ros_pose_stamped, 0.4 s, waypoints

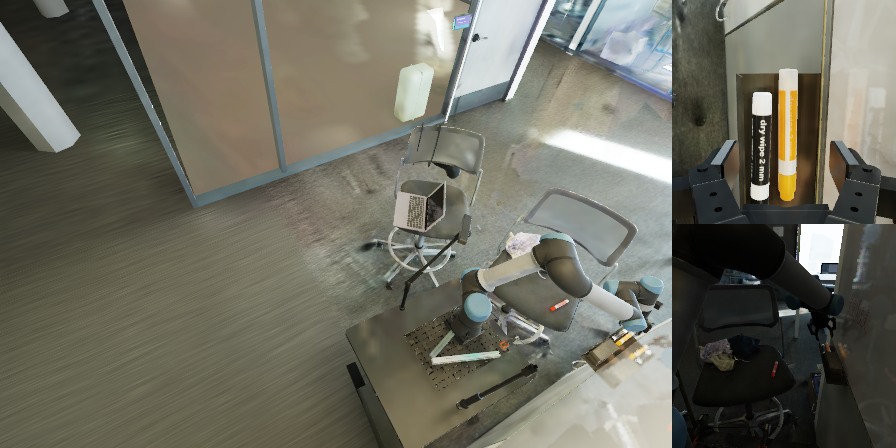R 605 -397 184, 0 -32 -95, 1 -95 32, 57. Camera -904 -302 1730, 29 56 -78, 88 -47 0
pose: {position: {x: 0.6049, y: -0.3967, z: 0.1838}, orientation: {x: 0.986, y: 0.006, z: -0.002, w: 0.164}}
gripper: {position: 0.0572}

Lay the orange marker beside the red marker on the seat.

pose: {position: {x: 0.6521, y: -0.3872, z: 0.1704}, orientation: {x: 0.985, y: 0.006, z: -0.001, w: 0.171}}
gripper: {position: 0.0574}
